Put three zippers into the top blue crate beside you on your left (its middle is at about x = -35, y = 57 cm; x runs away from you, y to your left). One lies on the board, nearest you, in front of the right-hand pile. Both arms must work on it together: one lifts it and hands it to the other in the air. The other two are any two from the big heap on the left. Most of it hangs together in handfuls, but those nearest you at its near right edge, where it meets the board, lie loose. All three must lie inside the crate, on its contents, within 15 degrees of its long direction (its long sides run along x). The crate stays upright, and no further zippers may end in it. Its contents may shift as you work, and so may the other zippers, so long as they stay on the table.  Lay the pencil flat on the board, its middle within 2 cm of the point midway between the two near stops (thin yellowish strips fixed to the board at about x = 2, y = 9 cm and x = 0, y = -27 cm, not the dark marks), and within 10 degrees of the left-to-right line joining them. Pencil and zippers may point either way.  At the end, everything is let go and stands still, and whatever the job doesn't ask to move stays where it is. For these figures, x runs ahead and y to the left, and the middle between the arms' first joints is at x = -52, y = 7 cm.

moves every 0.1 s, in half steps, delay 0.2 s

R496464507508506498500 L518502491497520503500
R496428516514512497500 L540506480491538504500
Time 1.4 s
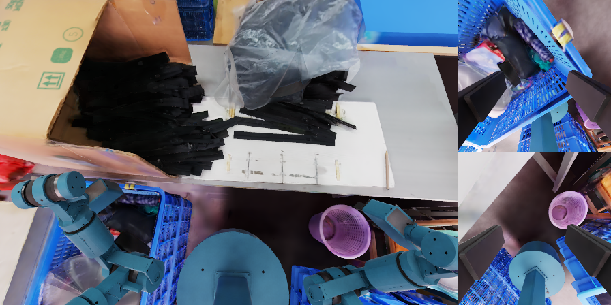C572 R610667252502597526572516433072e581656209 L398677258498600498575503566072e424655214

R474418537515518502500 L551510475487548505500
R455420552514524507500e477448555 L559510473485556506500
R432456566504522516500e460456537 L561510473483558506500
R418488578496520524500 L561510473485558506500
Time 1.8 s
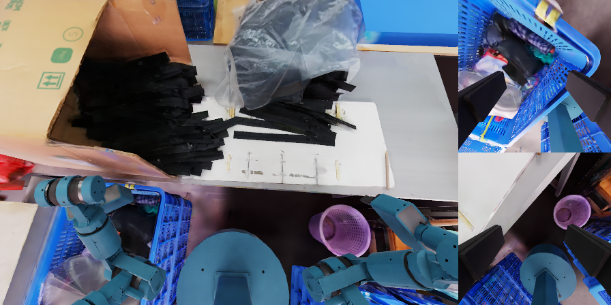C572 R606653258505594534563524426072e578650216 L405677255492599493591510540072e425656212

R410500578494520526500 L564508476487556505500
R410498578494520526500 L567508479487556505500
R413500575494522524500 L594508481495552497500
R414502577494520524500 L617508483503548489500
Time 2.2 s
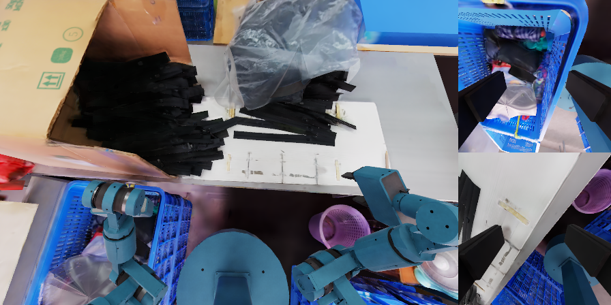C572 R588649274493594532544532416072e569642222 L419678251482598488598518495072e429658209

R414502577494520526500 L624508486505546486500
R415502574492522525500 L627506487503546487500
R416504576492520525500 L622488494503550489500e516490508
R418504578492522527500 L618468502507552488500e506480533
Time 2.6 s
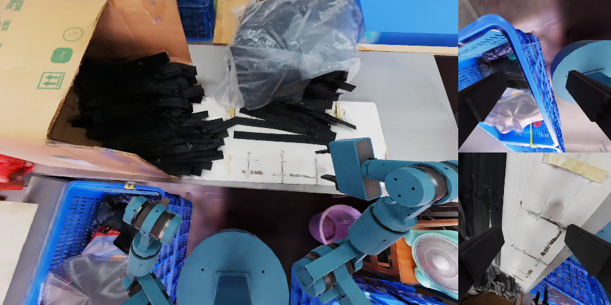C572 R569649291480593530522534409072e569637226 L444679249485599496590512459072e437658205

R438514565474522521480 L599438517510550491500
R459520551459520516480 L580416523510546498500
R474516537466514513481e542442552 L569408528510542500500
R485514524475510508487e548460537 L559406531512540499500
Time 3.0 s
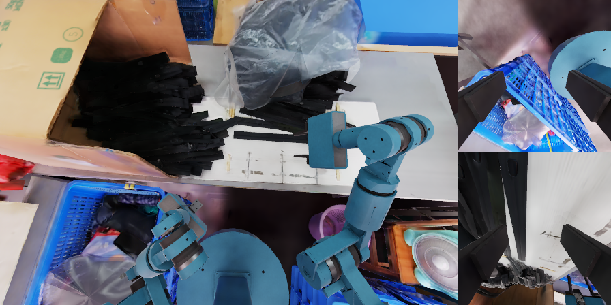C572 R552651306467592520500522402059e570629233 L467670251492599506569510428072e440652212

R501510512488506501494 L546426526510530498500
R505504503 L531448517506520499500e496448550
R502504500 L516474506502510500500e495472528
R502504500e517504502 L504494499
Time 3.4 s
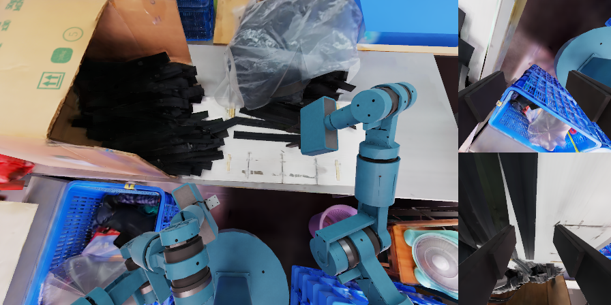C572 R548652311463593509494507400044e575620240 L480651257496599515546516412072e442638228

R504504501e519504502
R508506500 L501502496
L499502496
hold
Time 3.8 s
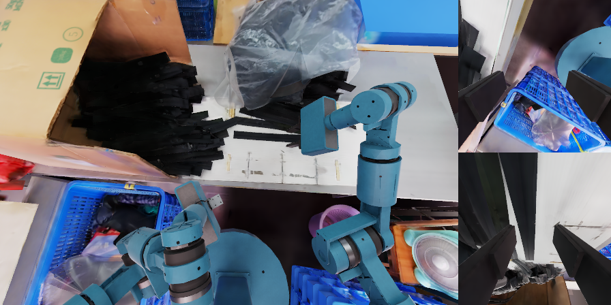C572 R549652311464593509494507400043e577620240 L480650258496599516545516412072e441635231

hold
hold
hold
hold
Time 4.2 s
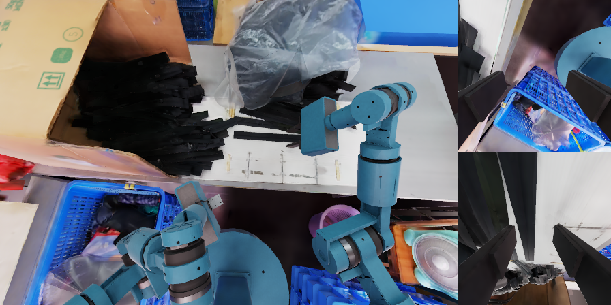C572 R549652311464593509494507400043e577620240 L480650257496599516545516412072e441635231

hold
R502510501492500502481
R505522503484500502481
R504522501490500500490
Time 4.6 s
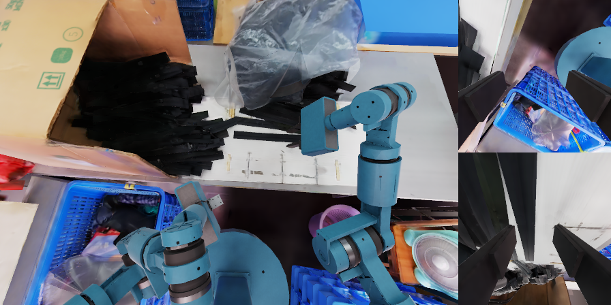C572 R549653311464593508494506400038e578620240 L480650257496599516545516412072e441635231

R502518500e527506502
R500512500e531508501
R506512501
R502506500
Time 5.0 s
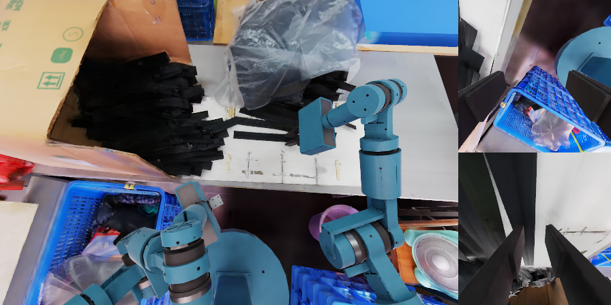C572 R549657311463593503494500400024e581618242 L480650257496599516545516412072e441635231

hold
hold
hold
R500502500
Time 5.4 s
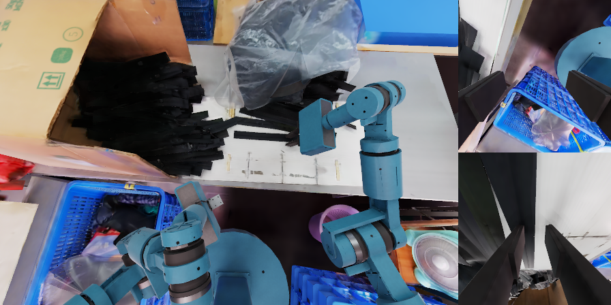C572 R550658311463593503493500400024e583619242 L480650257496599516545516412072e441635231

R500504500
R500504500
R500504500e521500503
R500506500e525500502
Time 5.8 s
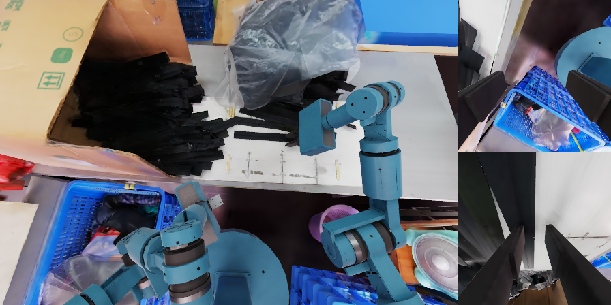C572 R550658311463593503493500400024e583619242 L480650257496599516545516412072e441635231

R504508501
R500500500
R500500500
R500500500
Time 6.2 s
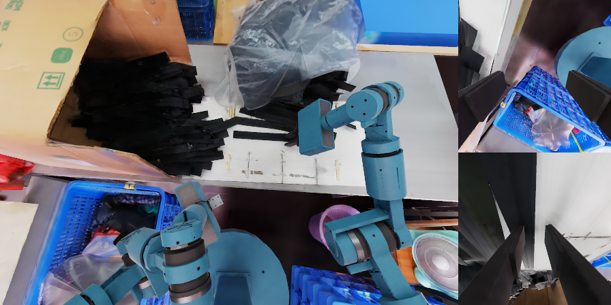C572 R549658312462593503494501400023e586620242 L480650257496599516545516412072e441635231

R500496500
hold
hold
hold
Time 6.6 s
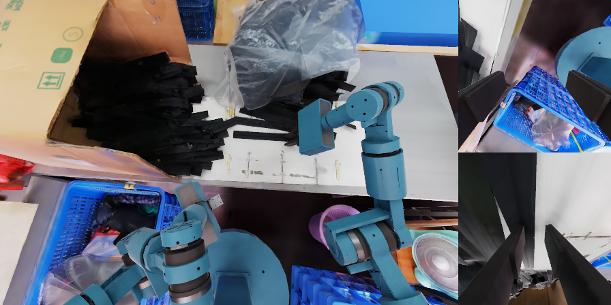C572 R549658312462593503494501400023e586619242 L480650257496599516545516412072e441635231

R500502500500500500477
R500500500500500500477
R500500500500500500490
R500500500500500500493
R500500498500500500493
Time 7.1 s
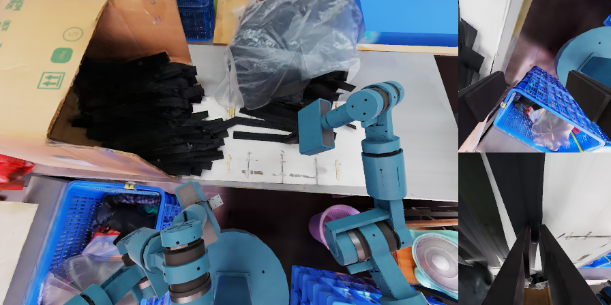C572 R549658312462593503494501400009e586619242 L480650257496599516545516412072e441635231

R500500500500500500493
R500488492
R498474484
R497482480
R499494478e517516494
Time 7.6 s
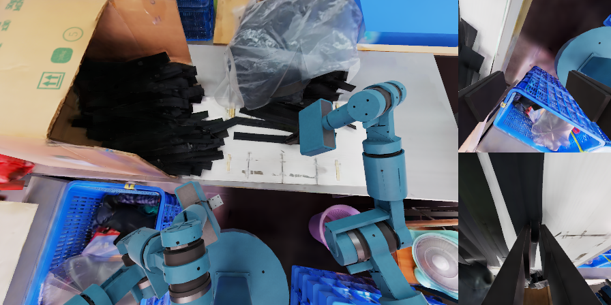C572 R549657310463593503493500400009e586620242 L480650257496599516545516412072e441635231

R499500488500500500537e518508498
R503502497500500500537
R500500500500500500526
R500500500500500500510
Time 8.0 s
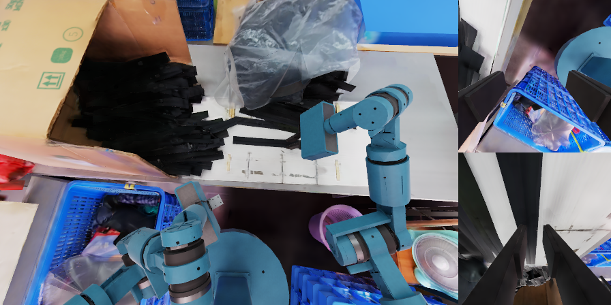C572 R549655307463593503493501400034e588622241 L480650257496599516545516412072e441635231

hold
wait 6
R499510511
R499520521
R499520513
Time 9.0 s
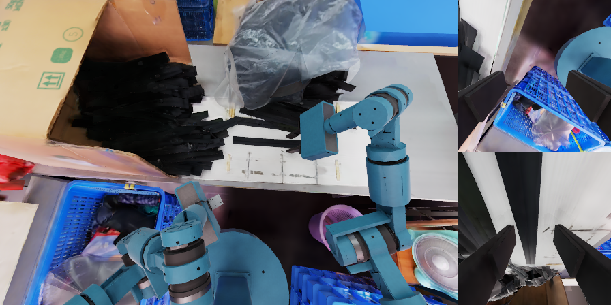C572 R549656307463593503493500400045e588622241 L480650257496599516545516412072e441635231

R500518502
R500510500e516502500
Re515498502
R504502501
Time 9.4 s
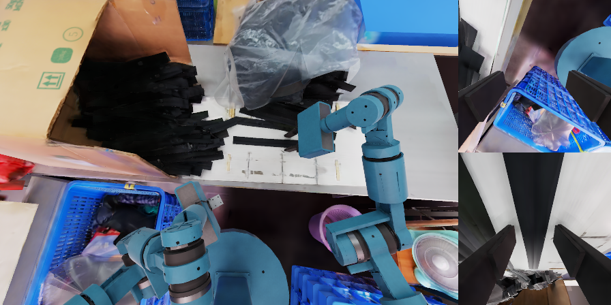C572 R548659310462593503494501400045e588621241 L480650257496599516545516412072e441635231

hold
hold
R500500498500500500460
R502500500500500500460
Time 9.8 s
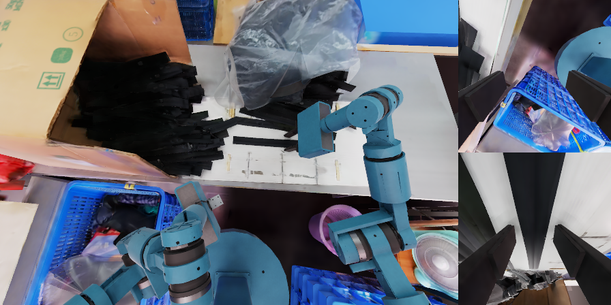C572 R548659310462593503493500400045e590621241 L480650257496599516545516412072e441635231

R500502500500500500469
R500500500500500500471
R500500500500500500471
R500500500500500500471
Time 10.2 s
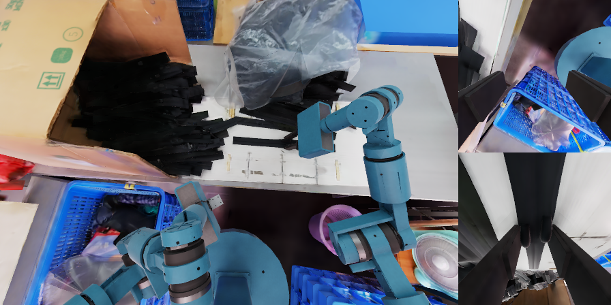C572 R548659309462593503493500400030e590621241 L480650257496599516545516412072e441635231

R495464487 L512480507501508489500
R487428474 L522460515505518478500
R468416454504496509490 L528444522507524471492e462472538
R451416434509496518490 L533434525508528467492e450466547
R443424428510496522490 L531430527508530467492
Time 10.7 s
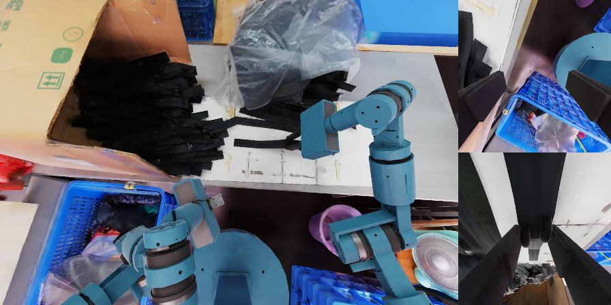C572 R547650305462592503493500400030e589621242 L484645259509598517537513408070e440633233

R440426422510494522490e493530481 L533430527508530465494
R439428420510494522490e496526483 L533432527508528465493e444474532
R443430421512494522490 L533432525508528465494e434472535
R444430423510496524490 L525438525507526469493
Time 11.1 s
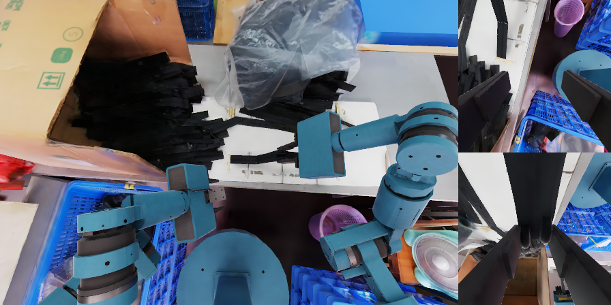C572 R535632289447584507496506400030e584626238 L493630264539591517518511402060e431627240

R444432425510496522490 L524444523505524472495
R457448445508496517490e503506495 L521456518505518478500e455484517
R470464460505496511490e525504502 L511470512502510485500e449482519
R491486482 L504486507502506493500
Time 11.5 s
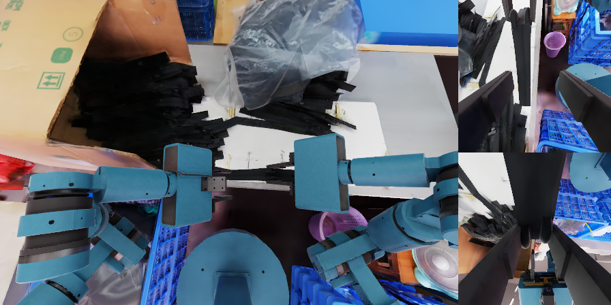C572 R523618273434574511498513401030e578630234 L499617269562578511501513401053e422624244

R497498497 L499498502
hold
hold
hold
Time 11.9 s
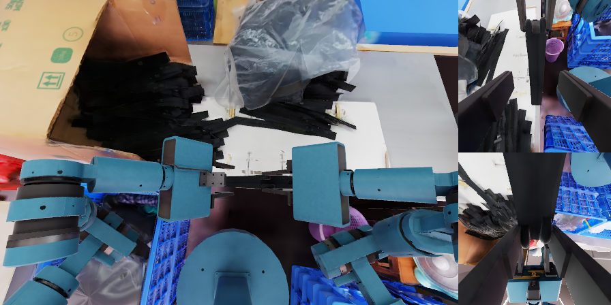C572 R521615269431572511498514401030e580630235 L500614270566575510498515401053e416622246

hold
hold
hold
hold
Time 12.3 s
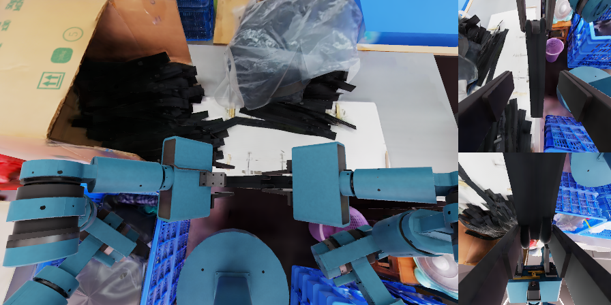C572 R521615269431572511498514401030e580630235 L500614270566575510498515401053e416622246

hold
hold
hold
hold
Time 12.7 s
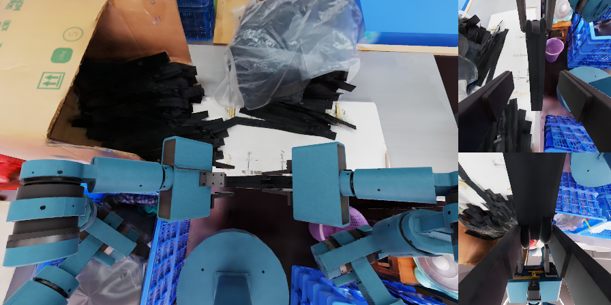C572 R521615269431572511498514401030e580630235 L500614270566575510498515401053e416622246

hold
hold
hold
hold
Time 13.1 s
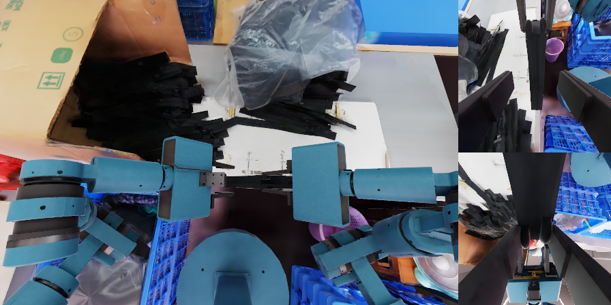C572 R521615269431572511498514401030e580630235 L500614270566575510498515401053e416622246

hold
hold
hold
L521526503498498500493
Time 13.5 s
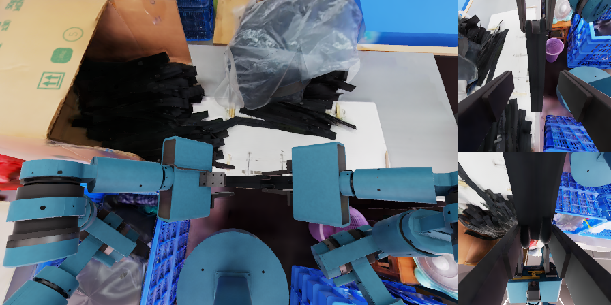C572 R521615269431572511498514401030e580630235 L500614270566575510498515401053e417623246

L544552504498498500493
L544552502499498502494
L535542500e485506499
L518522500498500500460e475496506
L498510500499500502460
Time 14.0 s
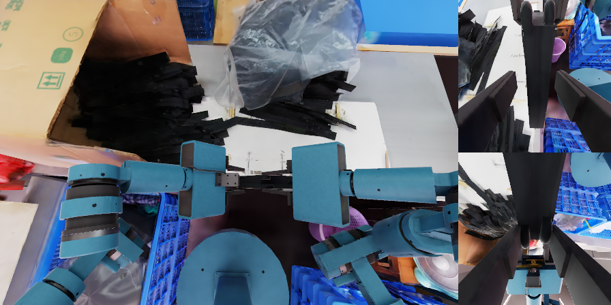C572 R521615269431572511498514401030e580630235 L508623271565575510499514401045e419626244

L500500500500500500469
L500500500500500500470
L500500500500500500470
L500500500500500500470
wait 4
R500500498500500500514
R500500500500500500513
R500500500500500500509
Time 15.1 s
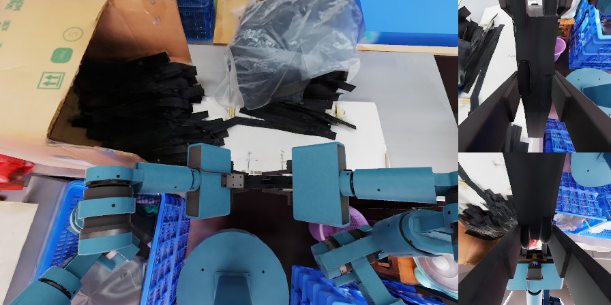C572 R521615269431572511498514401032e580630235 L509625271565575510499514401031e417625244

hold
hold
hold
R541490498 L475494483489490515490
